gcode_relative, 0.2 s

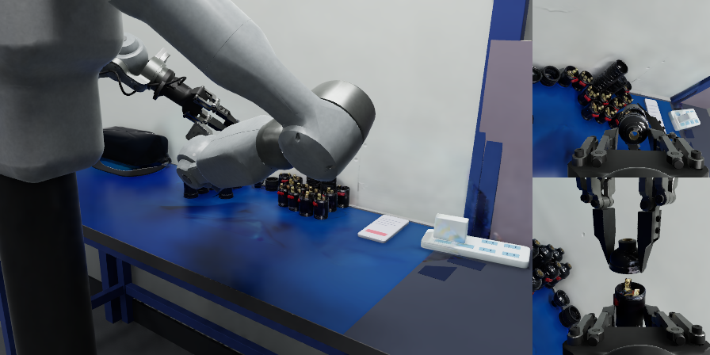R 531 -59 182, 95 28 -11, 24 -51 83, 34. L 494 -13 216, 47 -68 -56, -25 -71 66, 39. Camera -461 -743 475, 79 52 -31, 55 -83 0

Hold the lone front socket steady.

T1 G91 G1 X0.0 Y-0.4 Z-0.1 A0.0 B0.0 C0.0 S20.4
T2 G91 G1 X-0.2 Y0.5 Z1.5 A0.0 B0.0 C0.0 S28.5
